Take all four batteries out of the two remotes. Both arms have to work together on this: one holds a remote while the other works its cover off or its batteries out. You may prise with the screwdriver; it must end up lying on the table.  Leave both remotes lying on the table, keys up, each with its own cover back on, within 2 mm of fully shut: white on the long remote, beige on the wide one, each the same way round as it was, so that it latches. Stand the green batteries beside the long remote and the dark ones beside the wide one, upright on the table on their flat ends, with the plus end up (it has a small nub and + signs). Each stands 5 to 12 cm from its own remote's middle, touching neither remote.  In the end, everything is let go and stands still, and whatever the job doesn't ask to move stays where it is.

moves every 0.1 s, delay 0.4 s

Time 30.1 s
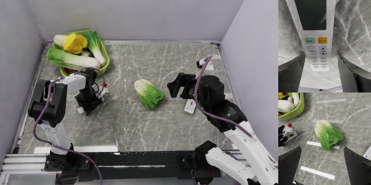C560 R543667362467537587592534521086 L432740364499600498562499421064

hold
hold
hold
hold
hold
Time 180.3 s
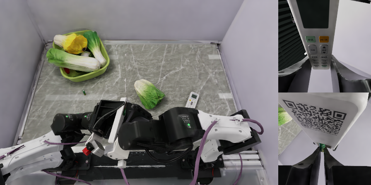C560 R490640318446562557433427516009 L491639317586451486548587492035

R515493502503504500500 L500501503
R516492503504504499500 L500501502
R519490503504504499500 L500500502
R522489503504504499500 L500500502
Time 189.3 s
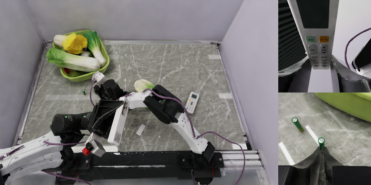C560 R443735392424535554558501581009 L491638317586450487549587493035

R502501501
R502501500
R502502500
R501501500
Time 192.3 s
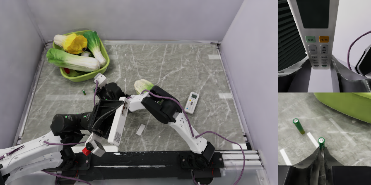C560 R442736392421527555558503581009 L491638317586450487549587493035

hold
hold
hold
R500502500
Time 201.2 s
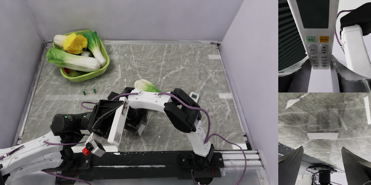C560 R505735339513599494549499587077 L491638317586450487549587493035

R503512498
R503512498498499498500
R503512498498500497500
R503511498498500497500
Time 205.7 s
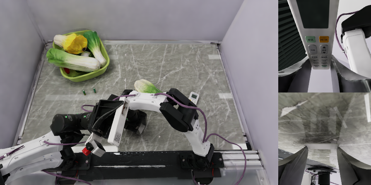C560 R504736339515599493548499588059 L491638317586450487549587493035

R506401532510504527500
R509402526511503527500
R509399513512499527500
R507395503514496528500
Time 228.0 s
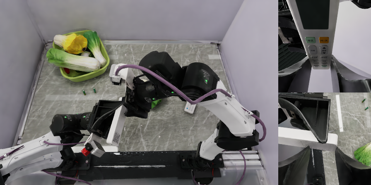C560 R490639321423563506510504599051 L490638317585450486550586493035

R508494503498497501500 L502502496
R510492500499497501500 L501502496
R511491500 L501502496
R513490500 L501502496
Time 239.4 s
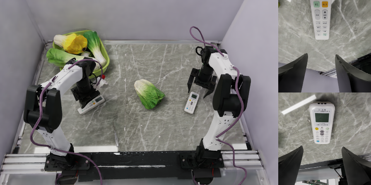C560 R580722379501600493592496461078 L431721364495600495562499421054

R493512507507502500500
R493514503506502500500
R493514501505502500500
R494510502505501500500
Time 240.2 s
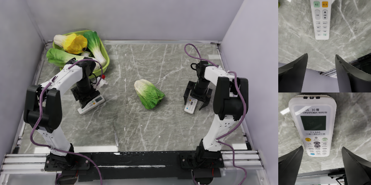C560 R577736370501600493591496459078 L431720364495600495562499421054

R495509503
R495507503
R495506502
R495505502
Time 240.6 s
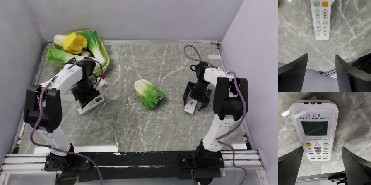C560 R577738371501600496591497459078 L431720364495600495562499421054

R495505501
R496504501
R495504500
R496504500
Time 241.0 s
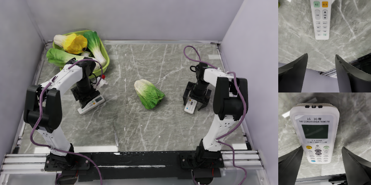C560 R577739372501600498591498459078 L431720364495600495562499421054

R497503500
R499502500
hold
hold
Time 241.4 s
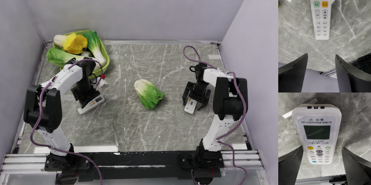C560 R577739372501600498591498458078 L431720364495600495562499421054

hold
hold
hold
hold
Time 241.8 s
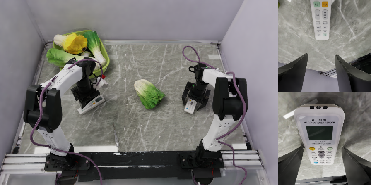C560 R576740372501600499591498458078 L431720364495600495562499421054

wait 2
R501500500500500500460
R501500500500500500460
R500500500500500500460
R501500500500500500460
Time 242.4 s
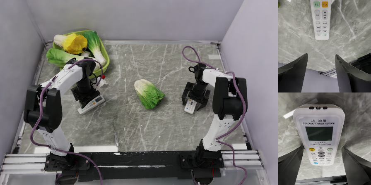C560 R576740372501600498591498458078 L431721364495600495562499421054

R501500500500500500460
R501500500500500500460
hold
hold
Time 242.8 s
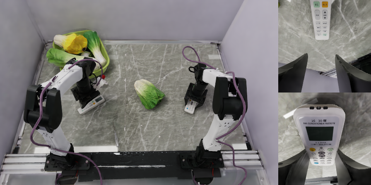C560 R576740372501600498591498458049 L431721364495600495562499421054

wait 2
R500485500 L512491504505501497507
R500469501 L525482508509502494507
R493452507506495501490 L543468511515503489505
R487436516513490503490 L557454513520504484500
R476435525524482505490 L565441509523504479500
R466441529531476507490 L568434506524504476500
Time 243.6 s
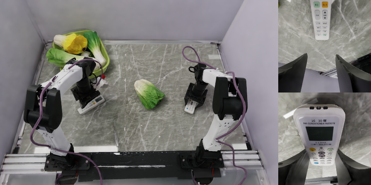C560 R576740372501600497591498458049 L432720364496600496562499421058

R460450529534471508490 L567432498522505474500
R458457530535470508490 L567433492519506473500
R458457529536469507490 L563432485517507472500
R457453530538469507490 L561429480516507471500
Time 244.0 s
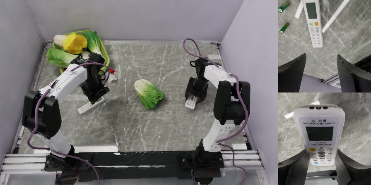C560 R572725376498599510595506468049 L450707367511598514556505418060

R455446529541469507490 L556426473515508470500
R454441527543469507490 L553423468514509469500
R453436523544469506490 L547422462512511469500
R452433520544469506490 L543421458510512469500
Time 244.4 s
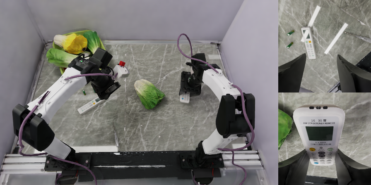C560 R561718380486594531598517494049 L467691363531591526551507414060

R453428515545469506490 L536421453509513469500
R453425511546470506490 L531421449508514469500
R455422504547471506490 L523422444507515469500
R455419499548471506490 L517420441506516469500
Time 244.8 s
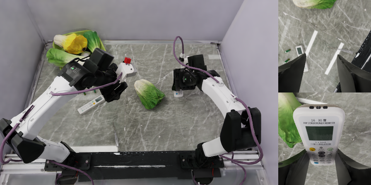C560 R550707384469579552594519527049 L481672353555577531543505410060

R456419493549471506490 L511423441504516470500
R457420489550472506490 L507426442504516471500
R458426483550473506490 L514446454503514475500
R459430478551473506490 L522463466502511479500
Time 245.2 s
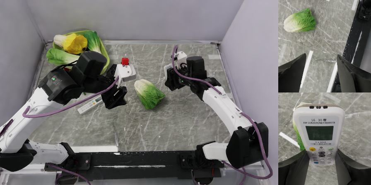C560 R538693384450558564582509556049 L489652337577559525530500405060

R462431473552474507490 L530482485502507485500
R465431468553475508490 L535498499501503490500
R469429462554476510490 L527501506501499493500
R473427456555477511490 L519497508502498493500
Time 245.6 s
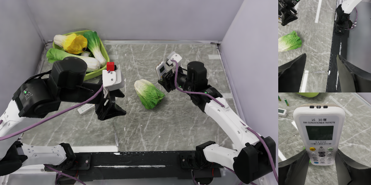C560 R526679379431533565565489575049 L492635320591540512514498401060

R479428450556479512490 L511491507503497493500
R484429444556480513490 L507489505503498493500
R491432438556482515490 L506491504503498494500
R496435434555483516490 L505492504503499494500
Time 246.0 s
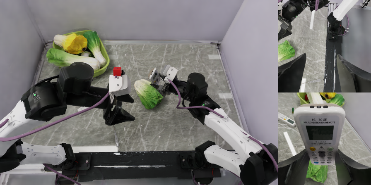C560 R515670368414505551545459579049 L499636316593536506509495401060

R503439430555485518490 L505492503503499494500
R508443427555486519490 L503493502502499495500
R514448427553488520490 L500492501502499496500
R519453427550489521490 L499493500
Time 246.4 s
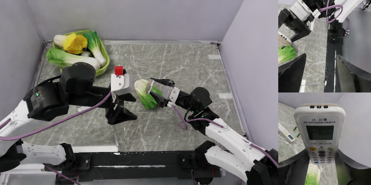C560 R510660352406481529534432565049 L500636317594533508510496401060

R513454436543492520490 L499497499
R506455445536494519490
R495457461525497515490 L500502499
R488462476516501512490 L500502500
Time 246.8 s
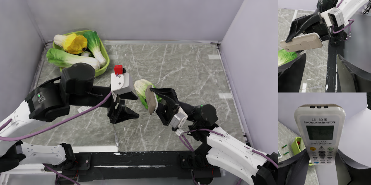C560 R511652333407463502535414538049 L501634318595529509510497401060

R493465491510505510490 L500502500
R498469502506507509490 L500502500
R505475508503508508490 L500502500
R507477506502507508490 L500502500
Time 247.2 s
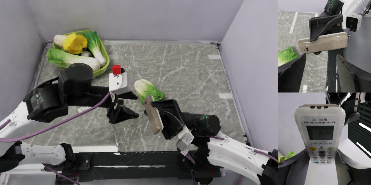C560 R509646318412456481540411520049 L501633318596528509510498401060

R508476505502506508490 L500502500
R508476504502505508490 L500502500
R508477502502504508490 L500502500
R506483500502503506490 L500502500
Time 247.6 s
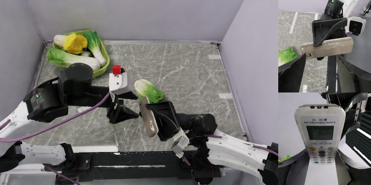C560 R506645317412457480541410516049 L501633318596528509510498401060

R505490500501502504490 L500502500
R503495498 L500502500
R501498498
R500499498
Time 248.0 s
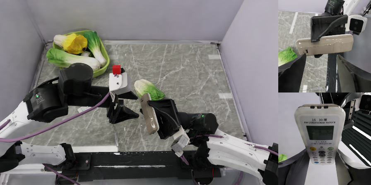C560 R507641318413453483545412514049 L501633318596528509510498401060

hold
hold
hold
R499501499
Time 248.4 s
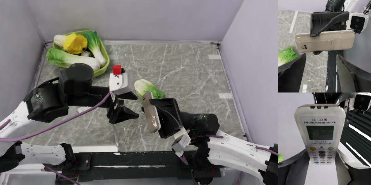C560 R508639318414451484548413512049 L501634318595529509510497401060

R499502499
R499501499
R499502500
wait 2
L503500501
L505502503499500499500
L508503504
L510503505499500498500
L511504506499500497500
L512504507499500497500
L511503505499500497500
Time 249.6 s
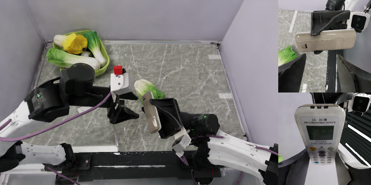C560 R508639318415450484548413512049 L501634318595530509510497401060

L511501504499501496500
L511501504499501496500
L510501504499501497500
L508500503500501497500
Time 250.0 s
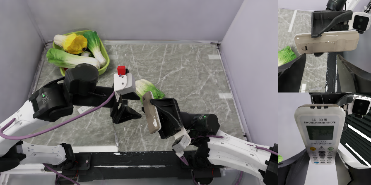C560 R508639318415450484548413512049 L504636319595530509510496401060

L506500502500501497500
L504499502
L503499501
L503498501
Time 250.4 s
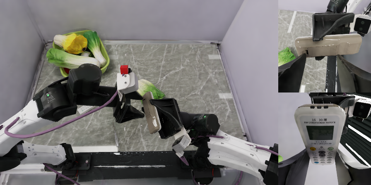C560 R508639318415450484548413512049 L505636319595529509510495401060

L502499501
hold
L500499501
L499498501
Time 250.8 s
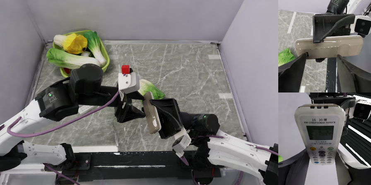C560 R508639318415450483548413512049 L507637320596528508510495401060

L499498501
L499498501
L499498500
L499498500
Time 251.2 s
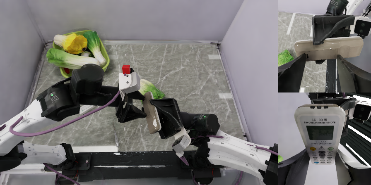C560 R508639317415450483548413512049 L507637320596527507509495401060

hold
hold
L500499501
L501499501
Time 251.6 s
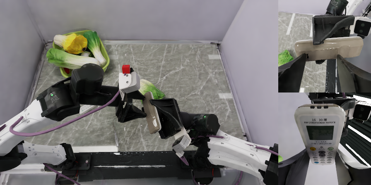C560 R508639317415450483548413512049 L507637320596527507509494401060

L502500501
L503500501
L503500501
L504501501
L504501501
L504501501
L504501501
L504501501
L503501501
L503501501
L503501501
L502501501
L502502502
L502502502
L502502502
L501501501
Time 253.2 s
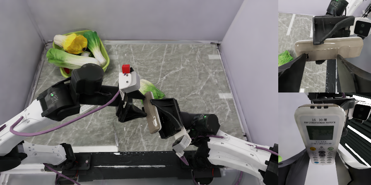C560 R508638318415450484549413512049 L507636320596526507509495401060

R499501499 L501502501
R499501499
R499501498
R498502499
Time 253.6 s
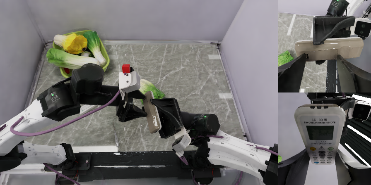C560 R508638318415450484549414512049 L508636320596526508510495401060

R498502499
R498502499 L501501496
R499501498 L502501493
R499501498 L502501491
R499501498 L502501488
R499501498 L502501486
R499501498 L501501484
R498501500 L500502485498503501500
R498502501 L499502487498502501500
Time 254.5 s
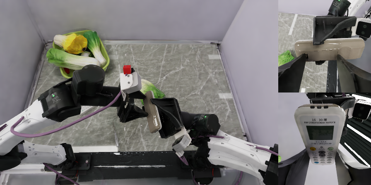C560 R509638318415449484549414511049 L508637320596526510512496401060

R498502502 L498502487498501501500
R498502502 L498501487499500501500
R498502503 L497501488499499501500
R498502504 L496501490500498501500
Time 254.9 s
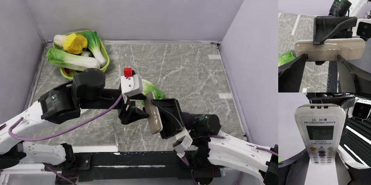C560 R509637317416449483550414511049 L509636319596526513514498401060

R498502505 L496501492500497501500
R498502505 L495500492500497501500
R499502506 L495500493501496501500
R499502506 L495501493
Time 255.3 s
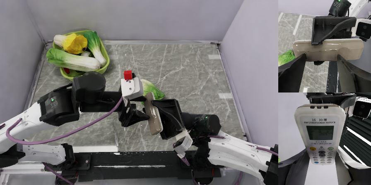C560 R509637316416449481550414510049 L509636318595526515516499401060

R499502506 L495501493
R499502505 L496501493
R500501505 L497501493498502501500
R500500504 L497500492498503500500
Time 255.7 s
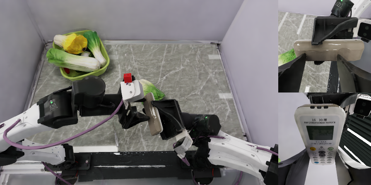C560 R509638316416450481549414511049 L508636317594526522522503402061

R501499503 L498499492498503500500
R501499503 L498499492498503500500
R501499503 L498499492498503500500
R501498503 L498498492498503500500
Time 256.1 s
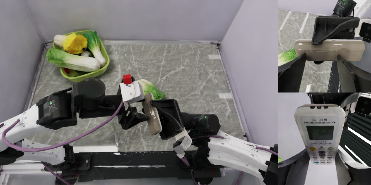C560 R508638316415450481548413511049 L508636317594527523523503403061

R501498502 L498498492498503500500
R501498502 L498498493498503500500
R501498502 L499498493498503500500
R501498502 L499498493499503499500
R502498502 L499498493499503499500
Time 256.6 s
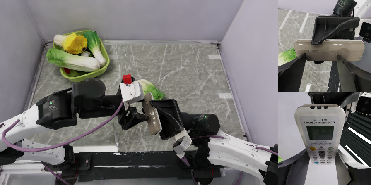C560 R508638316415451482548413512049 L508636317593527524524503403061

R502498502 L499497494499503499500
R502498503 L499497495
R502498503 L499497495
R502498502 L499497495
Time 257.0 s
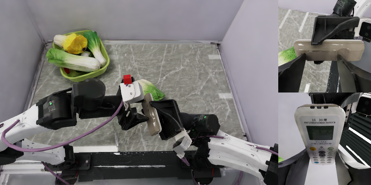C560 R508639316415451481548413512049 L507637317593527523524502403061

R502498502 L499497495
R502498502 L499497496
R502498502 L499497496
R501498502 L500498496
R501498502 L500499497
R501499503 L501500497
R501499503 L501500497
R501499503 L501501497
R501499503 L501500498
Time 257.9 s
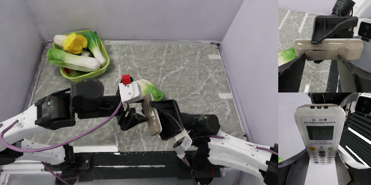C560 R508638316415450481548413512049 L507636317594527523523502403062

R500499503 L501500498
R500499503 L501501498
R500500503 L501501498
R500500503 L501501498
R500500503 L501501498
R500500503 L501501498501499501500
R500500503 L501501498502497501500
R500500503 L501501498503495501500
R500501503 L501503499503493502500
R499501504 L501503500504493502500
R499502504 L502504501504492502500
R499502504 L502505501504492503500
R498503504 L503506502504491503500
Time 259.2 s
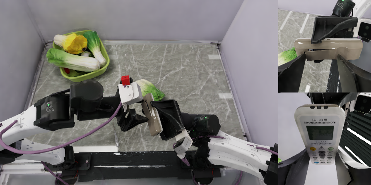C560 R508638315416450480549414512049 L507635316593526525525503403062

R498503505 L504507503504491504500
R498504505 L505509505504490504500
R497504505 L506510506503492504500
R497504505 L507511507502493504500
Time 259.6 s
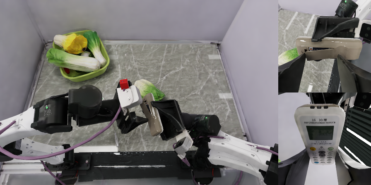C560 R509637315416449480550414511049 L506634315592524531531507405062

R497504505 L507511507501494503500
R497504505 L508511507501495503500
R498504505 L508511507501495503500
R498503504 L508511507501495503500
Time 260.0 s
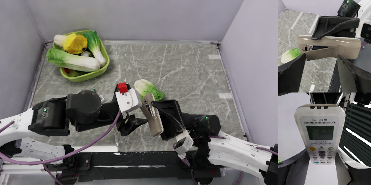C560 R509637315416449480550414511049 L505633314590524535534510406062

R498503503 L506510506501496503500
R498502501 L504507504500498502500
L504506502
L503504500
